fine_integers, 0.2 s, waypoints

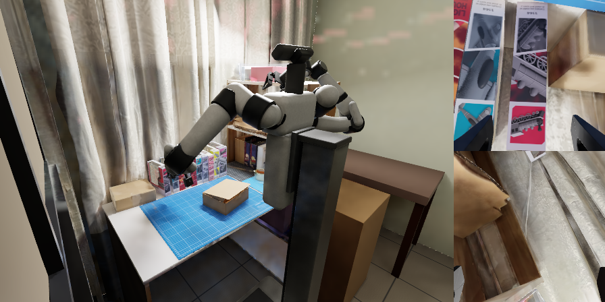R 275 -248 583, 78 1 -62, 30 87 40, 89. L 541 189 163, 71 7 -70, -14 99 -4, 53. Camera -440 664 679, 71 -62 -34, -66 -76 0
27519,-24822,58260,5747,21811,2920,8930,54126,18906,16304,-1840,23341,161,5254

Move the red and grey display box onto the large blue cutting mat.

27519,-24822,58260,5747,21811,2920,8930,54689,18705,15951,-1747,23115,346,5346
